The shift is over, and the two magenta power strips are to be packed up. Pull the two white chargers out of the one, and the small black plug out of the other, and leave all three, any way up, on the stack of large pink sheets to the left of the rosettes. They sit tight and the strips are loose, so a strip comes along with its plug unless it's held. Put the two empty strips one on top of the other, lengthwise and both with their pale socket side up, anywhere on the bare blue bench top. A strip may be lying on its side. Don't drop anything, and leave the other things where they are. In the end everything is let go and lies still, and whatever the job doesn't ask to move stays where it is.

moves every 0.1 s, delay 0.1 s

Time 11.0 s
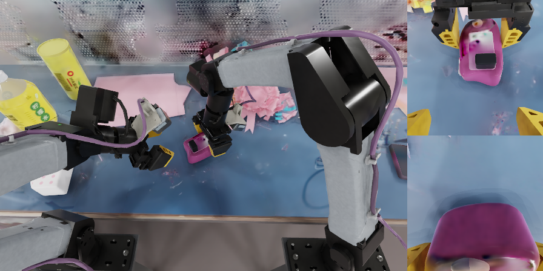C555 R497641344484598488546497411070 L470621333567564537548500412068

R505533492494502494490 L503499498
R505533492494501494490 L502499499
R505533492494501494490
R505533492494502494490
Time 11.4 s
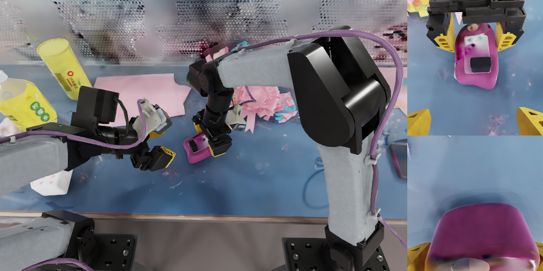C555 R497641344484598488546497411070 L472621332569562536546499411068

R505533492494502494490
R505533492494501494490
R505533492494501494490 L507494514505497497500
R505533492494502494490 L515488528511493494500
R505533492494501494490 L529501526509495493500
R505533492494501494490 L537515521505496495500
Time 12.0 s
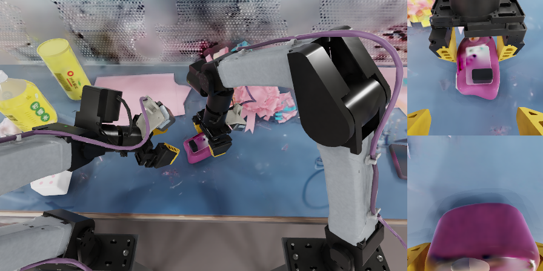C555 R497641344484598488546497411070 L474620334571559537546500411068

R505533492494502494490 L535525515501498498500
R505533492494501494490 L530526515500497500500
R505533492494501494490 L519516517502496500500
R505533492494501494490 L512509516503495500500
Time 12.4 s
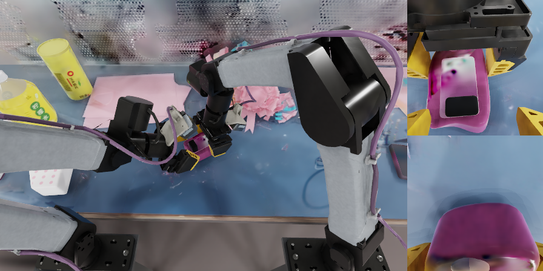C555 R497641344484598488546497411070 L487631334574559531542495410068

R505533492494502494490 L505499516505495500500
R505533492494502494490 L502496515505495500500
R505533492494501494490 L500497513504496501500
R505533492494501494490 L499498512503496501500
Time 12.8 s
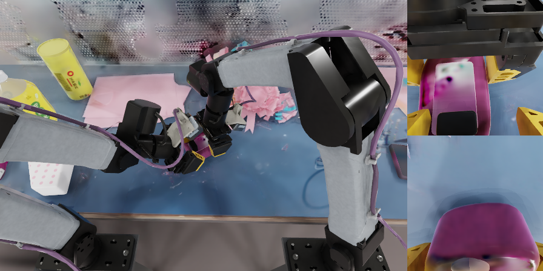C555 R497641344484598488546497411070 L490632336575558532543494410068

R505533492494502494490 L498499511503496502500
R505533492494501494490 L498498511503496502500
R505533492494501494490 L499498510503497501500
R505533492494501494490 L500497508503498501500
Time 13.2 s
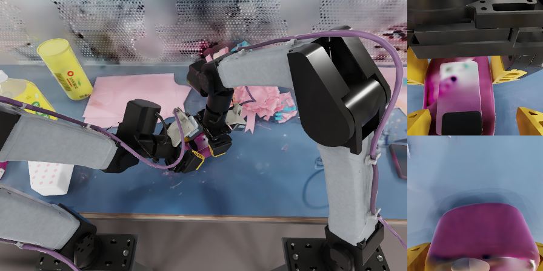C555 R497641344484598488546497411070 L489633336574559534545496411068

R505533492494501494490 L501497506
R505533492494501494490 L501496505
R505533492494502494490 L501497502
R505533492494501494490
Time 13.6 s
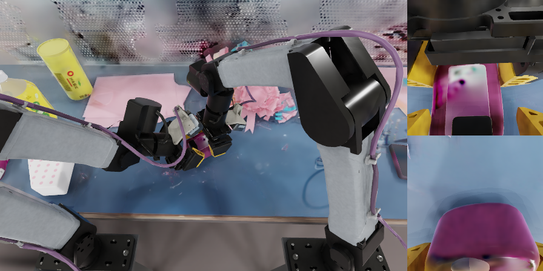C555 R497641344484598488546497411070 L489632338572559537546498411068

R505533492494501494490
R505533492494501494490
R505533492494501494490 L500500499500501500460
R505533492494501494490 L500500499500501500460
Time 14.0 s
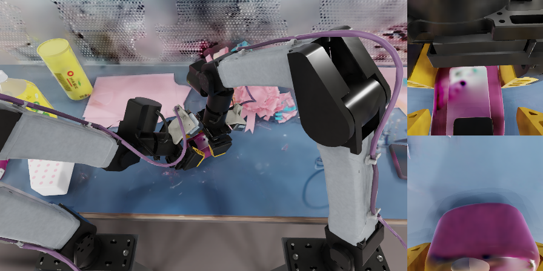C555 R497641344484598488546497411070 L489632339572559537547498412068

R505533492494501494490 L500500499500501500460
R505533492494501494490 L500500499500501500471
R505533492494502494490 L500500499500500500473
R505533492494501494490 L500500499500500500473
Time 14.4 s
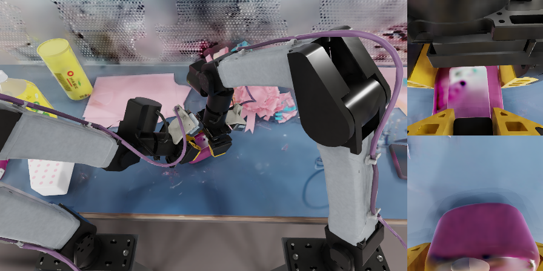C555 R497641344484598488546497411070 L489632339572559537547498412028

R505533492494501494490 L500500499500500500473
R505533492494501494490 L498502495497500501490
R505533492494501494490 L496504491494501503490
R505533492494501494490 L495495490493501503490
R505533492494502494490 L495485489493501503490
R506532493494501493490 L493474489495501502490
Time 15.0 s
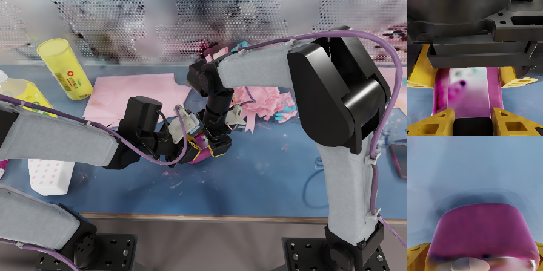C555 R496641343482598487546496412070 L489632338571561535547497412028

R510530497497502492490 L494463491497502500490
R513530500498502490490 L497449496502502496490
R519531505500502488490 L500437501507503492490
R523531509501503487490 L502437505510503490490
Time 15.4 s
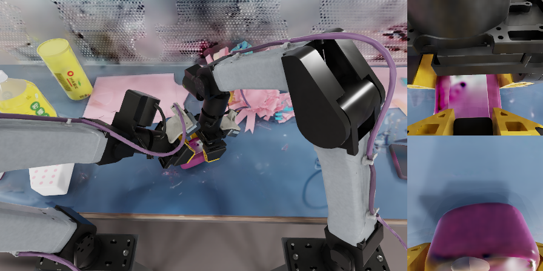C555 R492641339478596481548494413070 L486626335568566533548495412028

R523531509501503487490 L497463500504502494490
R523531509501503487490 L494495493496501500490
R523531509501503487490 L494506492494501501490
R523531509501503487490 L496503494495501501490
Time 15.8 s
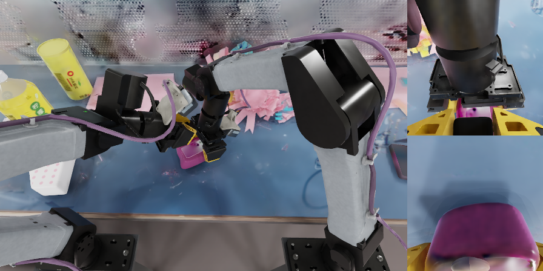C555 R492641339478596481548494413070 L487612338573557539546501411028

R523531509501503487490 L497500496497501500490
R522531509501503487490 L497500496
R523531509501503487490 L497499497
R523531509501503487490 L498498498
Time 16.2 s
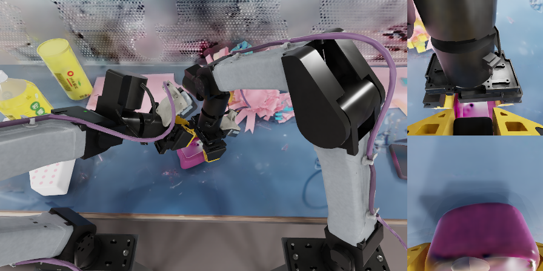C555 R492641339478596481548494413070 L486613337572559537546499411028

R523531509501503487490 L499497499
R523531508501503487490 L500497499
R522531508501503487490 L500497500
R523531508501503487490
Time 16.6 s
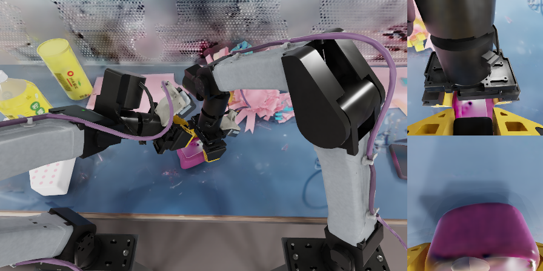C555 R492641339478596482548494413070 L486612336573559536545498411028

R523531509501503487490
R523531508501503487490
R522531508501503487490
R518527508502503489490 L492501505499496500490
R514522507502504492490 L484502509498493501490
R509514505503503494490 L465500522499485501490
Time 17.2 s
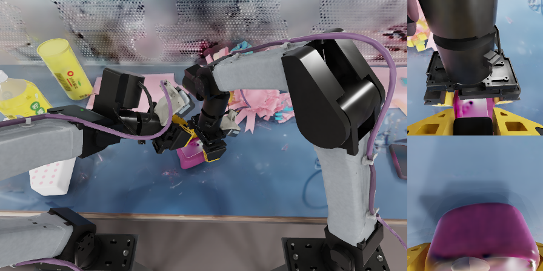C555 R492641339478596482548494413070 L485612337572559537547498412028

R505506503505503497490 L450498532499479501490
R503502502505503498524 L438496542500473501490
R502498501505502499524 L434496545500471501490
R501497501503502498521 L433496548500470502490
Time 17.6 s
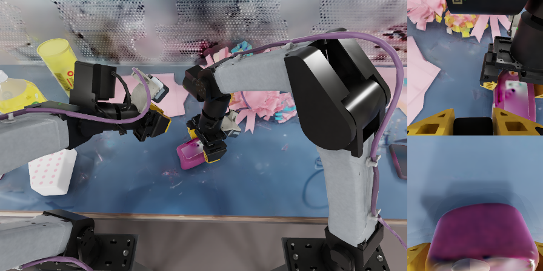C555 R493642339478596484547496412081 L468611348561558553567498425028

R496493503503501501500 L431498551500468502490
R501486501502500500500 L431507554499466502490
R506480498500498499500 L431512556499465502490
R506464505505492501500 L433518559500465501490
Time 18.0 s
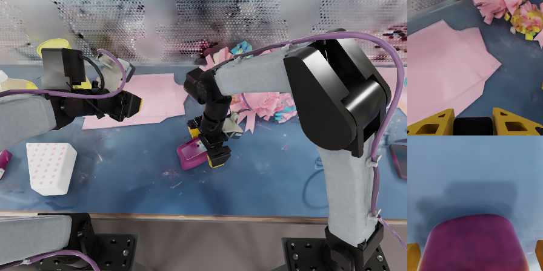C555 R494643338481597485547495412092 L446610363541560569586498450028

R503449513510486504500 L433519560501464502490
R500441518518477509500 L435517562503466502490
R500439520523470511500 L437514563504467502490
R503445514525463511500 L445513559507472502490
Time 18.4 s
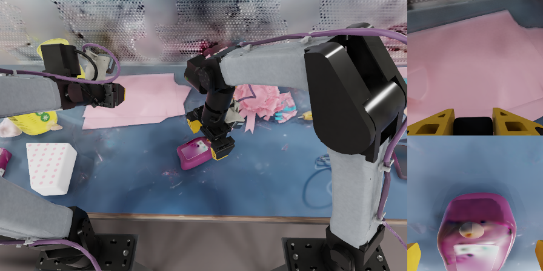C555 R495632341479597491558505419092 L428618379518564575598498478028

R504453510526459510500 L454517552508477502490
R504459509527458510500 L470530534506484502490
R501460512530458511500 L481541520503488501490
R494461513532457513500 L488541509501492501490
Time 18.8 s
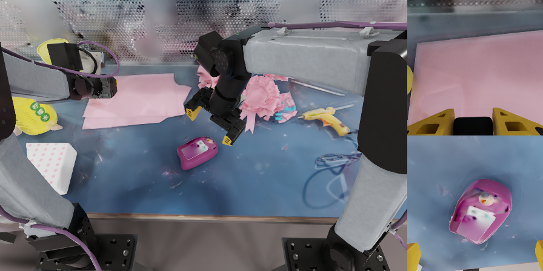C555 R498620342472596501579523443092 L417624392505562578600499495028

R487461512534456514500 L491539502500493501490
R480466506534454515500 L493531498499494501490
R475469501534453516500 L494527496499494501490
R472471498534452516496 L494521496499494501523
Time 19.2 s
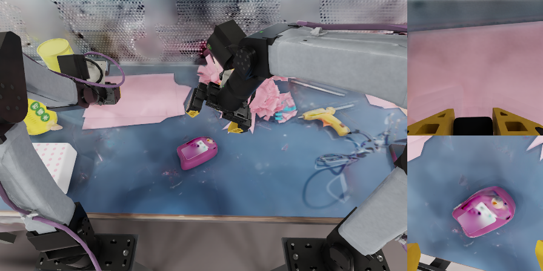C555 R499613343462592513591539485092 L416633395503563578600499497028

R470470496534452517500 L494518495499495501523
R468468496535451518495 L496517487496495500521
R468467494535451519500 L497518479492496500500
R469467492535451519500 L498502471494497500500
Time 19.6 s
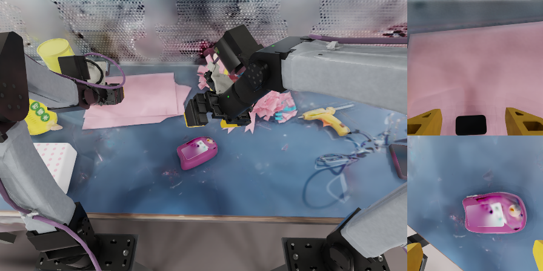C555 R495611339447583514581545539087 L416634395503562578600499497049

R470467491535451519500 L498483465496498500500
R472467490535451519495 L494469452499499501510
R474467490535451520495 L491465444501500500510
R476468490534451520495 L488480428498502499520
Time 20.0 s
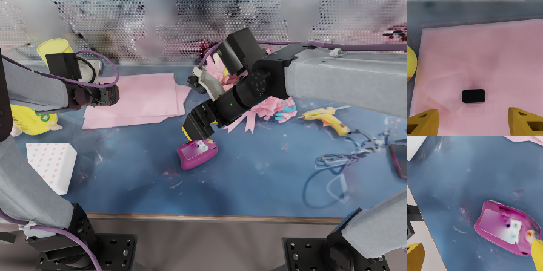C555 R490608335434575507550537578084 L414625386502561579600499499056

R477470489533452520500 L487493418496503498515
R477471493530456519500 L488496416497506498521
R475472497527461518500 L491492420500509498514
R478475501520470515500 L484493428503509500513
